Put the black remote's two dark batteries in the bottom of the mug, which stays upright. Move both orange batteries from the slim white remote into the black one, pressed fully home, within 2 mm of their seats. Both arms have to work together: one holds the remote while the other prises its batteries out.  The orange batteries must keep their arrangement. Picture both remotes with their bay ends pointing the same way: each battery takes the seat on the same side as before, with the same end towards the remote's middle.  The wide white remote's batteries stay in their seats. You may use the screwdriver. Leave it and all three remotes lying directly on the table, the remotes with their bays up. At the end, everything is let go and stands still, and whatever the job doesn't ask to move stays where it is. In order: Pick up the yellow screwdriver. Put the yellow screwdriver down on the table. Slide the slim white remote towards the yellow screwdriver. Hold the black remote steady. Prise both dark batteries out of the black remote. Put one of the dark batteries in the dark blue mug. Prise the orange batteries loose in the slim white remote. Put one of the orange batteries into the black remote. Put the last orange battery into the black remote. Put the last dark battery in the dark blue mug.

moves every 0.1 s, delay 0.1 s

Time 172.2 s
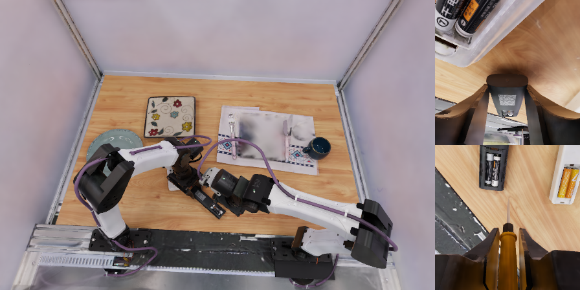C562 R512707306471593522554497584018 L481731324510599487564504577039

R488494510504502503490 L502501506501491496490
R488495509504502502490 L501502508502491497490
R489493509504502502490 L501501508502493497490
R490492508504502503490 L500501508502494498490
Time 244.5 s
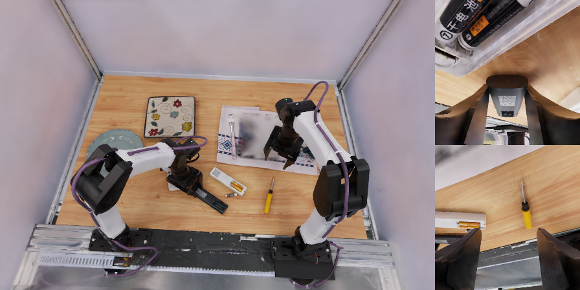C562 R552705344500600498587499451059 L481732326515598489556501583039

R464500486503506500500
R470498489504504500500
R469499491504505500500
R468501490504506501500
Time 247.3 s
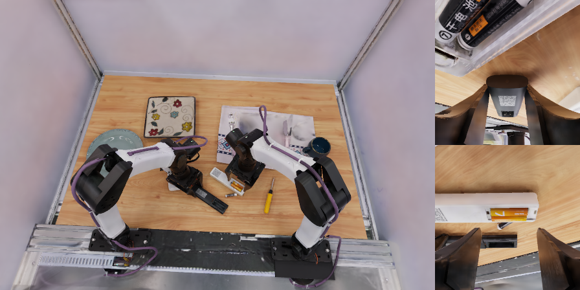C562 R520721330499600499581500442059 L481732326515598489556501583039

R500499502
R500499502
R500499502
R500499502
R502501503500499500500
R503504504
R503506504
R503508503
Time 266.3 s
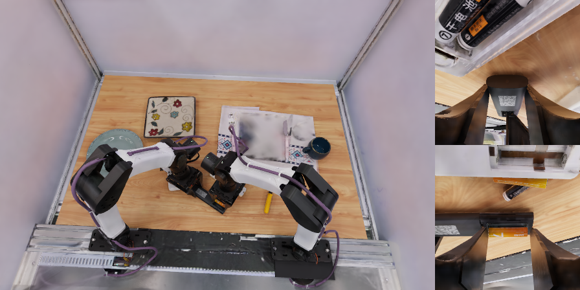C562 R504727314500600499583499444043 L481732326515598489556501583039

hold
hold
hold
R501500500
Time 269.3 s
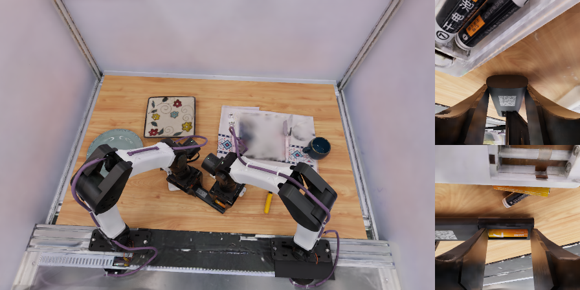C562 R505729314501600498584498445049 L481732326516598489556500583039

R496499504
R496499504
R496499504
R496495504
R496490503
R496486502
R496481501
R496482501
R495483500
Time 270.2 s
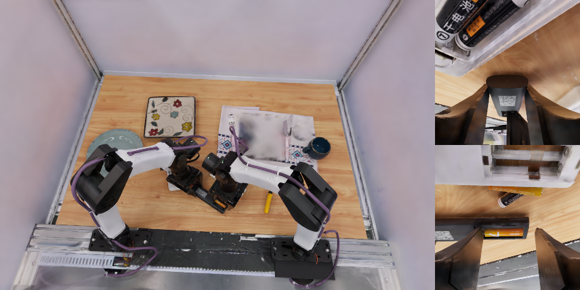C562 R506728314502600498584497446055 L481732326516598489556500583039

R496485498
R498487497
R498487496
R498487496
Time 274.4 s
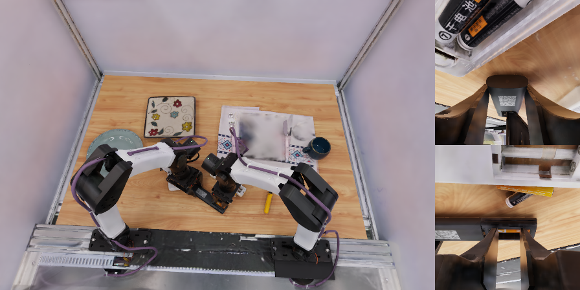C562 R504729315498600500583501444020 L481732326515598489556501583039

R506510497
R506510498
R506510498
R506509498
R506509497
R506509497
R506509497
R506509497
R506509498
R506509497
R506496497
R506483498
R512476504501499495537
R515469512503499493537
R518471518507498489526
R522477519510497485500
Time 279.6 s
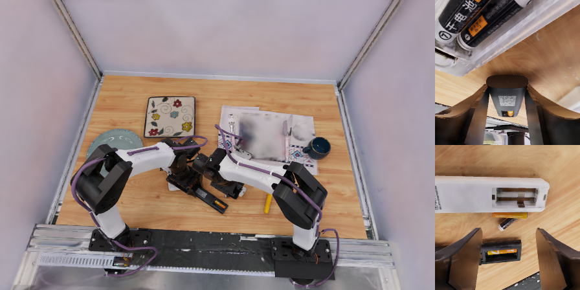C562 R512723324530592523583486447057 L481732326515598489556501583039

R505508501505501497500
R507509504503501497500
R508510504502501497500
R509512504501501497500
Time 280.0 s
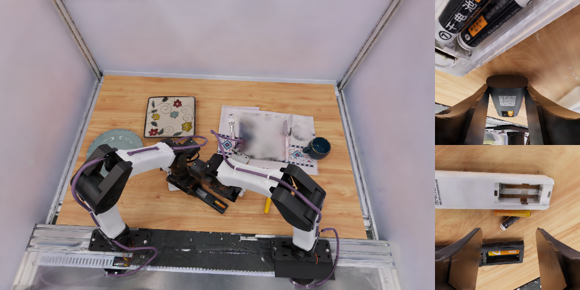C562 R511724323531591527584488447057 L481732326515598489556501583039

R510514505
R510515505
R510515505500500497500
R510514505500500497500
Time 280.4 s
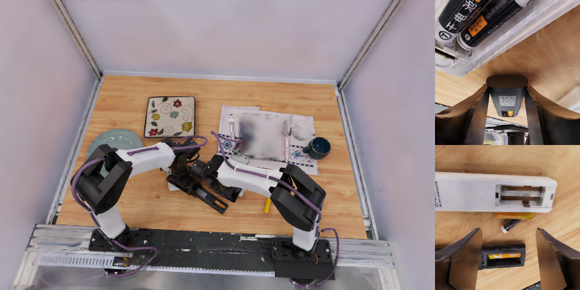C562 R511726323530591528584489447057 L481732326515598489556501583039

R510512504500500496500
R510511503500500496500
R510510503500500496500
R511510502499500495500
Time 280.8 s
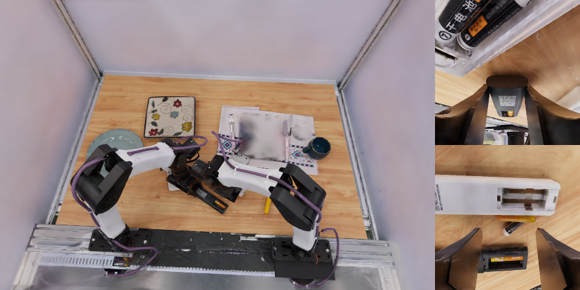C562 R511727324529591529584490446057 L481732326515598489556501583039

R511510502499500495500
R510509502499500496500
R508508501499500496500
R504506500
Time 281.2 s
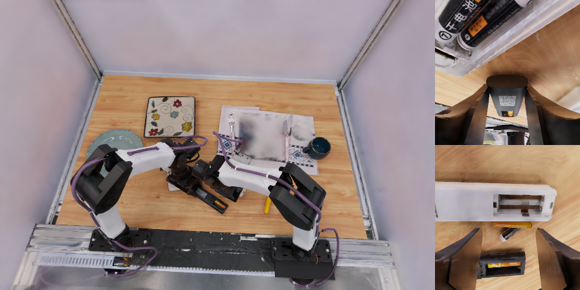C562 R513728325532590529583488446057 L481732326515598489556501583039

R501503500
hold
hold
R499498500
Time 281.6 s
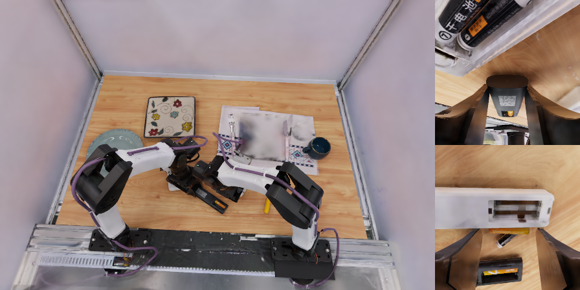C562 R514729325534590528583486446057 L481732326515598489556501583039

R499498500
R499498500
R499498500
hold
R499498500
hold
R500499501
R501499502
R501499502
R501499502
R500499502
R500499501
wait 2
R500499501500500501474
R500499501500500501474
R499499501500500501482
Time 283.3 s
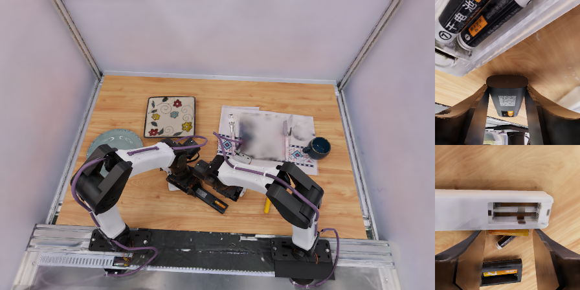C562 R515729325534590528583485446046 L481732326515598489556501583039

R499499500500500501488
R499499500500499501488
R499499500500500501488
hold
hold
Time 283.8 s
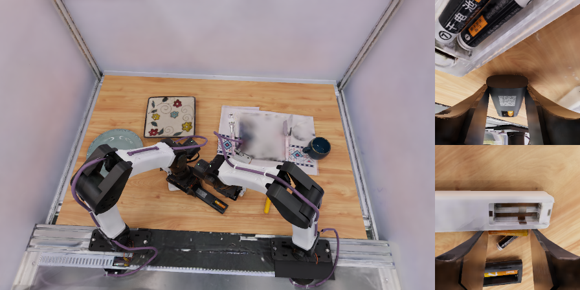C562 R515729325534590528583486446044 L481732326515598489556501583039

hold
hold
hold
hold
hold
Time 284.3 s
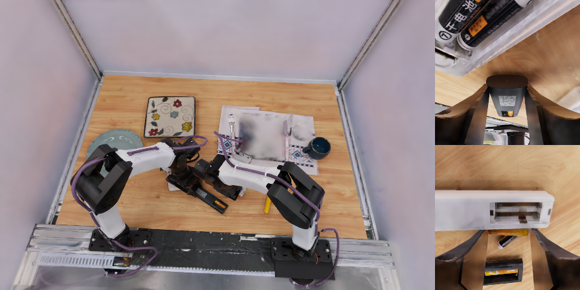C562 R514729325533590528583486446044 L481732326515598489556501583039

hold
R499497498
R499494497
R498486495
R497479494
R492474490494501506490
R488472488489502512490
R483477480484502517490
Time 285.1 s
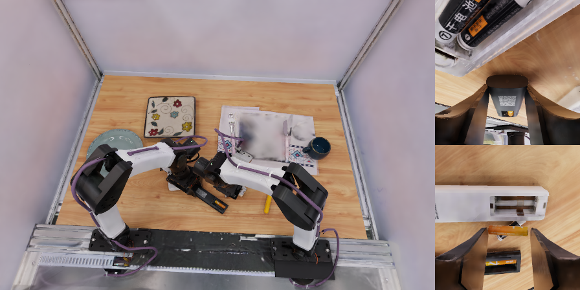C562 R514724325531591527583488446044 L481732326515598489556501583039

R480483475481502520490
R476492472480501520490
R476498471481500519490
R478502475483500516490
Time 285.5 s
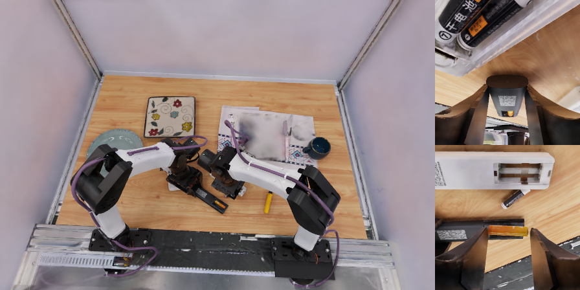C562 R509719320514598513583496444044 L481732326515598489556501583039

R483507479487500511490
R484508485492500508490
R487509488494499506490
R488510489496499504490
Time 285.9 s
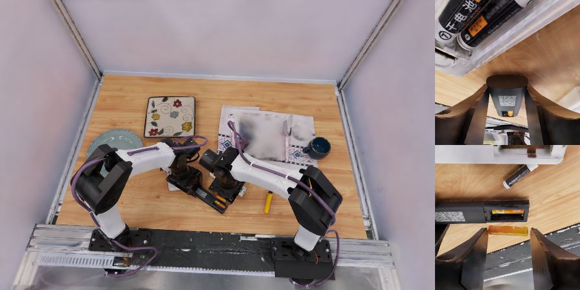C562 R505720315504600503583499444044 L481732326515598489556501583039

R489510490496500503490
R490511490497500502490
R490512489496500502490
R491511489497499501490
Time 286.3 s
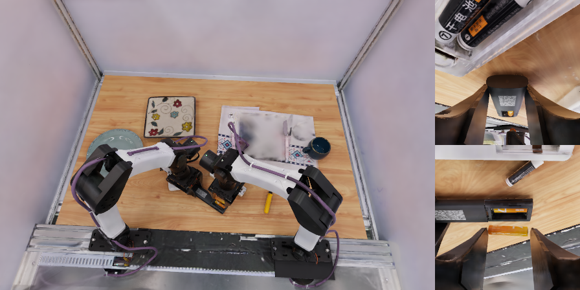C562 R504721314501600502583500444044 L481732326515598489556501583039

R493509490497499501490
R494508491497500500490
R496508491497500500490
R495507492497500500490
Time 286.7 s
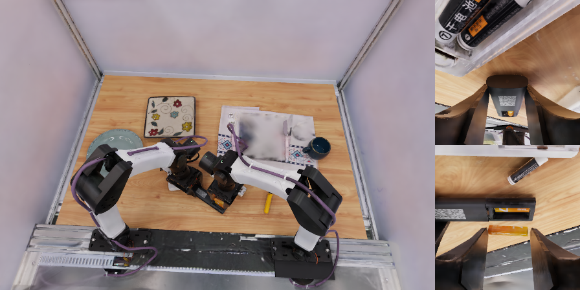C562 R503722314500600502583501444044 L481732326515598489556501583039

R496507492497499500490
R496506493497499499490
R498506495
R500505497
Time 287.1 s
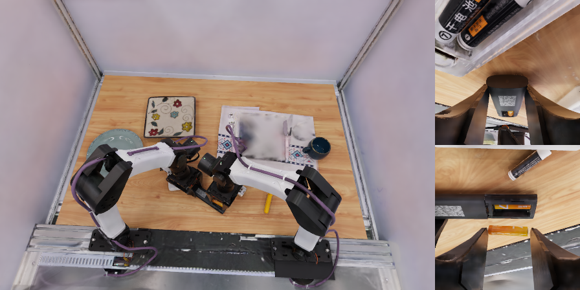C562 R502723312499600500583501444044 L481732326515598489556501583039

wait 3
R499499501
hold
hold
R499499501
hold
R499499501
hold
R500499501500501501490
hold
R500502501
R500505500
R501505500
R502508499
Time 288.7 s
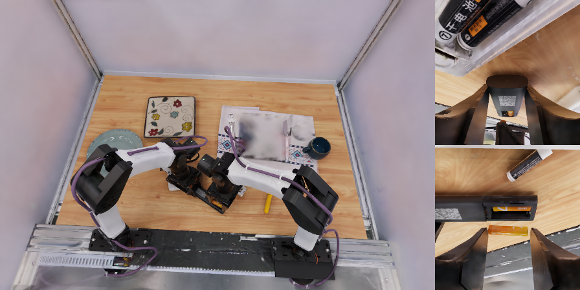C562 R502724312500600499583500444044 L481732326515598489556501583039

R503511498
R504512498
R505510498
R505508497
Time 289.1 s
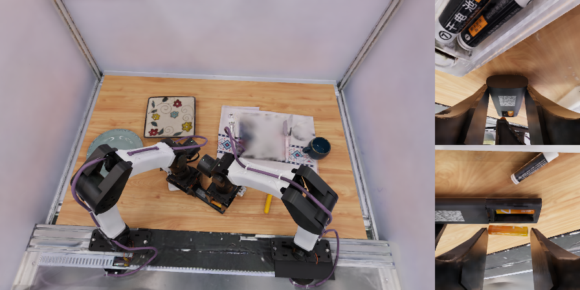C562 R501725312499600500583501444044 L481732326515598489556501583039

R505506497
R505506497
R505505497
R505505498
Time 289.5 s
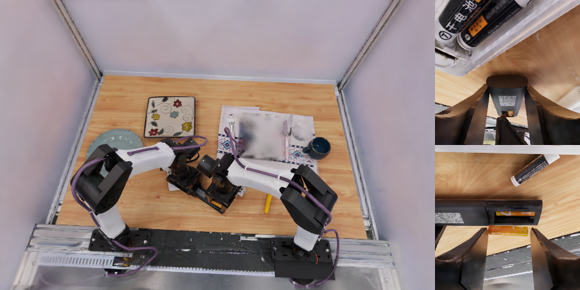C562 R501726312499600500583501444044 L481732326515598489556501583039

R503503499
R502502500
hold
hold
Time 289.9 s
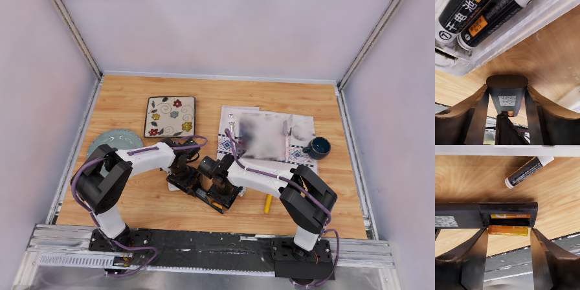C562 R502727311500600499583500444044 L481732326515598489556501583039

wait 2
R501501501
R501502501
R500503501
R500503501
R500503501
R500504501
R500505501
R500505501
R500505501
R500505501
R500505500
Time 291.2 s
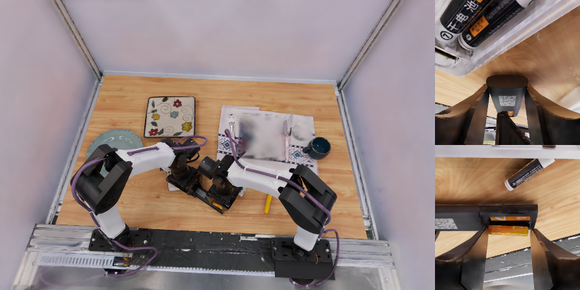C562 R502728312500600499583500444044 L481732326515598489556501583039

R501503500
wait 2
R502501499
R503501499
R503501499
R503501499
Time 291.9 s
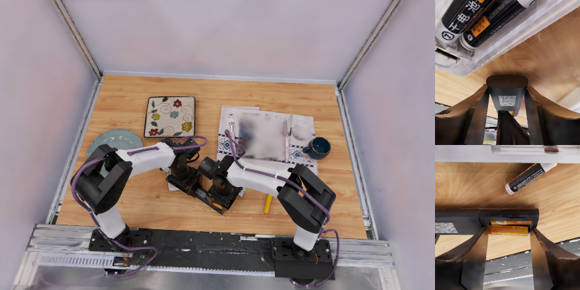C562 R502729312499600499583500444044 L481732326515598488556501583039

R503501499
R503501499
R503501499501500499514
R503501499501500499513
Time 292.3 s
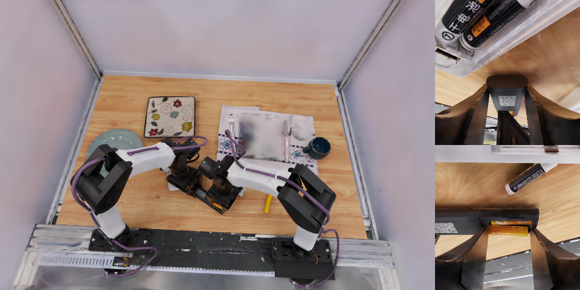C562 R502729312499600499583500443044 L481732326515598489556501583039

R503501499501500499511
R499501502
R499501502
R499501502
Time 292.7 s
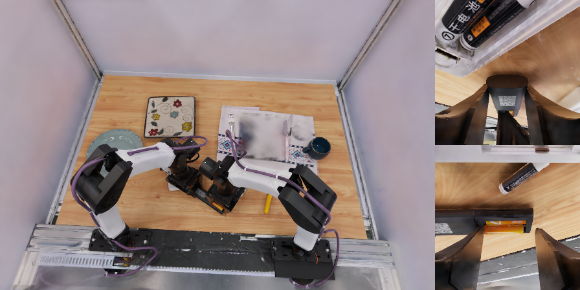C562 R503729311500600498583499444055 L481732326515598489556501583039

R499497504
R499492505
R499488506502501500500
R499483507
R497484508
R497484508
R498486507
R498487506 L499500498
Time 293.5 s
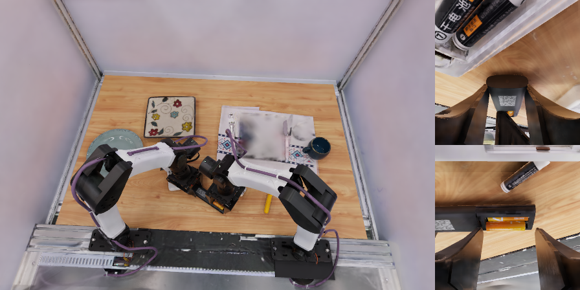C562 R503728311500600498582498443055 L482732326516598489556500583039

R498487506 L499501498
R498487506 L499501498
R498488506 L498501498
R499491505 L499500498
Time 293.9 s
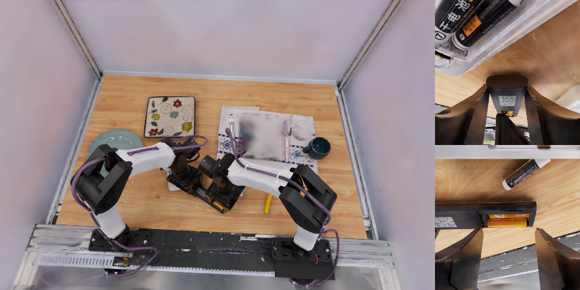C562 R502726312500600498582499443055 L482732326516598490556500583039

R500493503 L499500498
R500495502 L499500498
R500497501 L498500498
R499499501 L499500499
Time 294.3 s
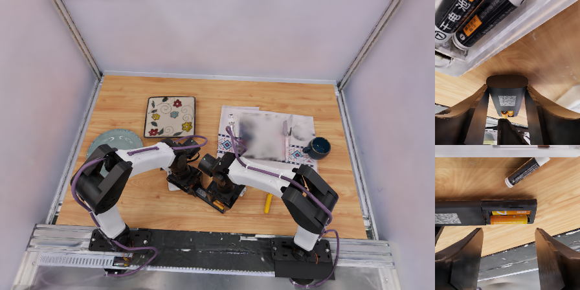C562 R503725313500600499582499443055 L482732326516598489556500583039

L499500499
hold
hold
hold
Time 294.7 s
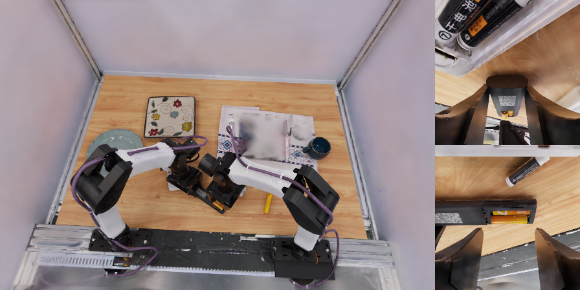C562 R503724313500600500582500443055 L481732326515598489556501583039

hold
R499501500500500500465
R499501500500500500465
R499501500499500500475
hold
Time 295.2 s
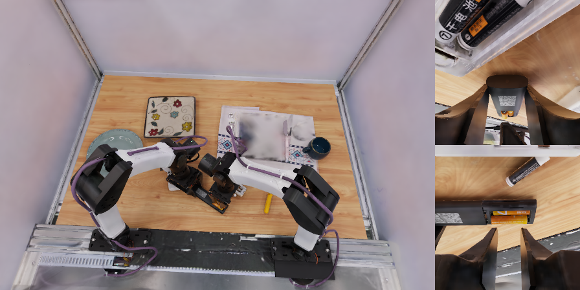C562 R503724313500600500582500443021 L481732326515598489556501583039

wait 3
R503504500
R506508500
R506511499
R505514497
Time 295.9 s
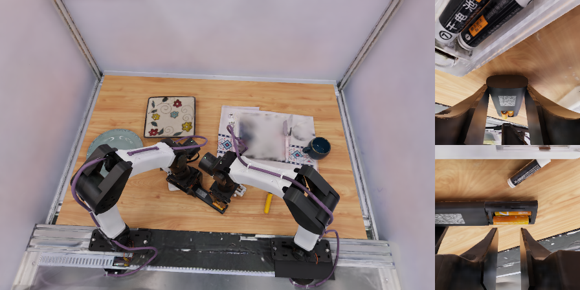C562 R503724314499600500581500442020 L481732326515598489556501583039

R505516495
R505517495
R505518495
R506519494
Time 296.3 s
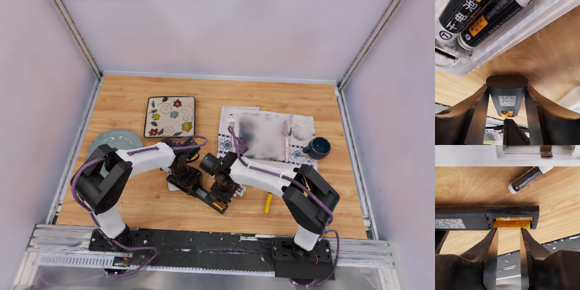C562 R503726314499600501581502442020 L481732326515598489556501583039

R505519494
R506518494
R506515494
R506514494
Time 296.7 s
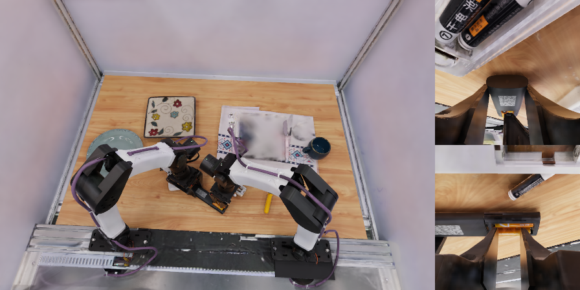C562 R503728314499600501581502442020 L481732326515598489556501583039

R506513494
R506513494
R506513494498499498500
R506511494498499498500
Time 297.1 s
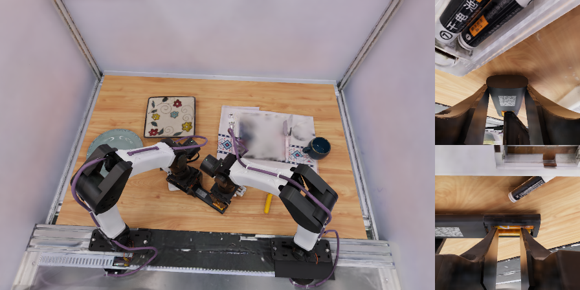C562 R503729314498600501581502442020 L481732326515598489556501583039

R506509494498499498500
R506509495498499498500
R506509494498499497500
R506509494499499497500
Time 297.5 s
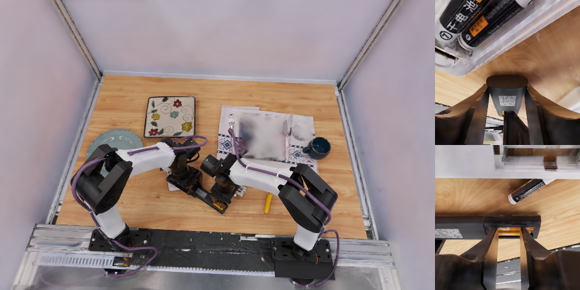C562 R503729314498600500581502442020 L481732326515598489556501583039

R506509494499499497500
R506509495499499497500
R506509495499500497500
R506509495499500497500
R506509495499499497500
R506509495499499497500
R506496495499500497500
R506483495499499497500
R506477496499493497500
R506473498500486498500
R503474500501479500500 L500501500500500500520
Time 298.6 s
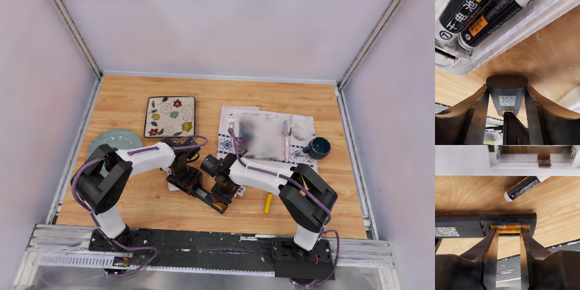C562 R503728314499600499583500444020 L481732326515598489556501583039

R504478500501474500500 L500500500500500500520
R505481501501472500500 L500485500500500500518
R504483502502470500500 L500471500
R504486503502472500500 L491460501
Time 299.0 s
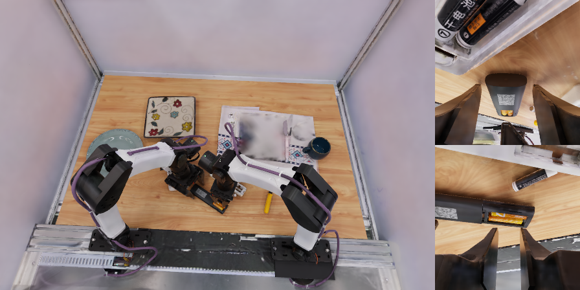C562 R504724314499600499593501464020 L482731326515598489556501583058

R505489503502473500500 L480454500
R505491503501477500500 L472459497499501502500
R504492503501478499500 L462466497501503506500
R503491504501478499500 L457472497503507510500
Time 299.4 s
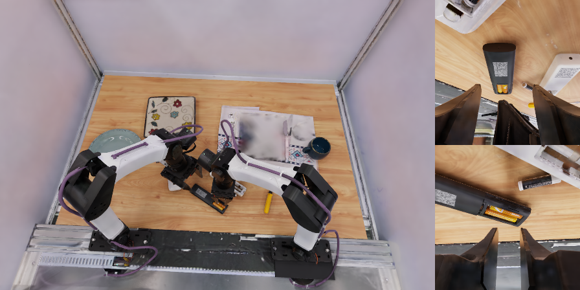C562 R505722314498600500599502487020 L479718329518598492556497583058

R502492504501480500500 L456476498504508512500
R503492504501479500500 L452477502506509513500
R503492504501479500500 L449479503507510514500
R502492504501480500500 L450481503507509514500
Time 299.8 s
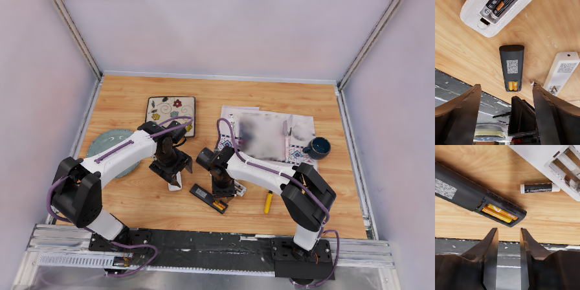C562 R505722315498600500600502506020 L469711331510599496561497580058

R502493505501479500500 L448481504507510515500
R502493504501478500500 L448482505508510515500
R502493504501480500500 L451484505507510514500
R502493504501479500500 L454486503507509513500
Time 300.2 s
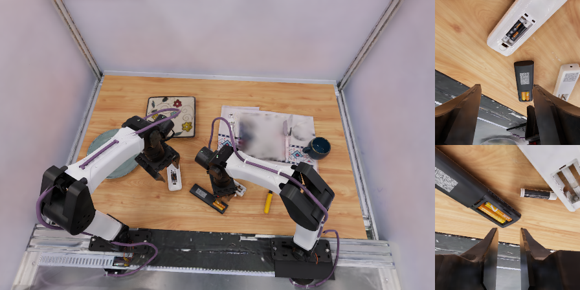C562 R506722316498600500597502525020 L457706334500600504567497575058

R501493504501479500500 L460487503506508512500
R501494504501480500500 L465490503505507511500
R501494504501477501500 L475493501503505508500
R501494504501474501500 L483495500502503506500
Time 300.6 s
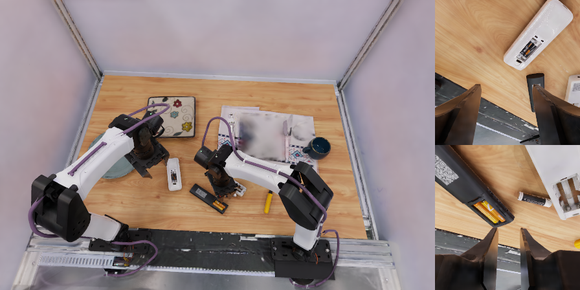C562 R507722317498600500591502542020 L448703336493599510572498570058

R500494505501471501500 L488496499501502505500
R499495505501470501500 L490496499501501504500
R499496505501469502500 L491496499501500504500
R499496505501469502500 L491497499501500503500
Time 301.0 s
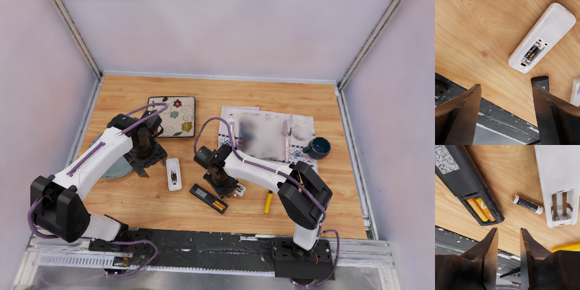C562 R508722318498600500578502563020 L446702336491599511573499568058

R499496505501469502500 L492497500
R498497503501468502500 L494498500
R498498503501468502500 L497499500
R497499502501468502500
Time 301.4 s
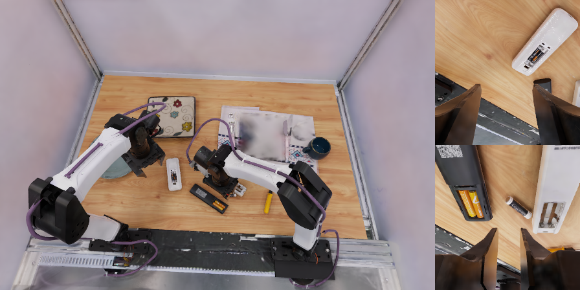C562 R510722320498600499558502581020 L444701336489599512573500568058

R496501500501468502500
R496502499501467502500
R497503498501467502500
R497503498500467502500
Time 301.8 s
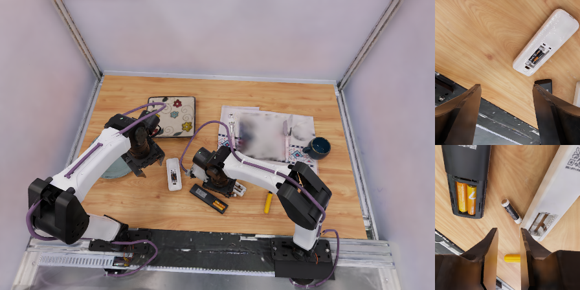C562 R510723321498600500533501594020 L444701335488599512573501568058

R496502498500468502500
R495501497500468502500
R495500496500476503500
R495499495500484503500
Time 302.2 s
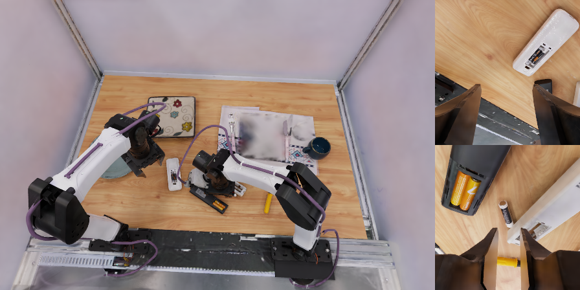C562 R511725322498600499506501600020 L444701335488599512573501568058

R494497495500491503500
R493495495500494503500
R493494495500496503500
R494494494500496503500
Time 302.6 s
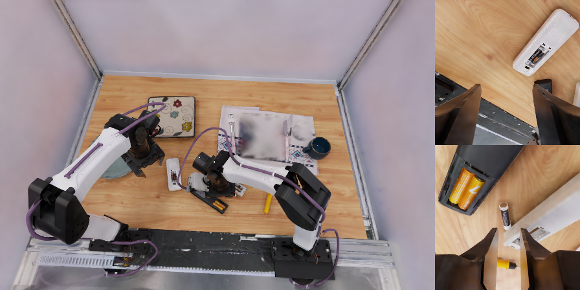C562 R511726322499600499497501600020 L444701336488599512573501568058

R495494495499497503500
R496494497500499503500
R498495499
R499496499
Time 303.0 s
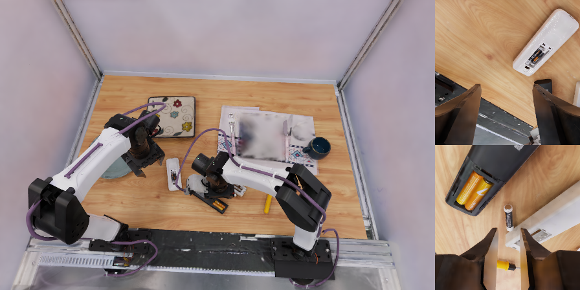C562 R510725321497600499494501600020 L444701336488599512573501568058

hold
hold
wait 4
R500507500
R499511499
